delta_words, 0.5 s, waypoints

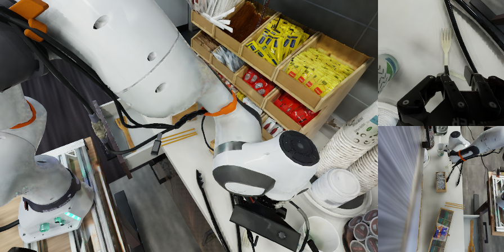R 183 631 184, 1 100 -2, -89 1 45, 35. Camera 708, 0 78 63, 100 0 0

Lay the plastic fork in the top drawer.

R right 14 down 48 tipaway 1 tipleft 1 close 1
